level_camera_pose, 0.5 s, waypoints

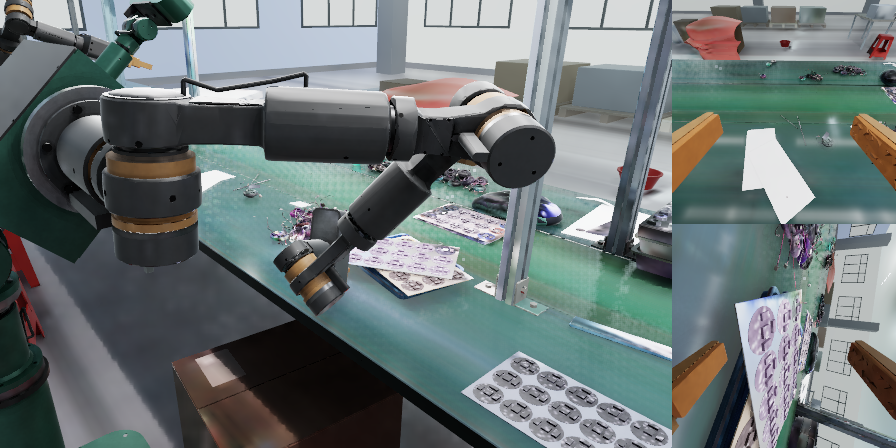R 22 406 874, 30 37 88, 11 -93 35, 71. L -508 112 1381, 72 36 59, 64 -1 -77, 72. Camera 479, 0 38 93, 100 0 0
R505602469530537588511407535071 L373528595572536559564499423072

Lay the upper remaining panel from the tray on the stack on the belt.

R507604474530537588511407535066
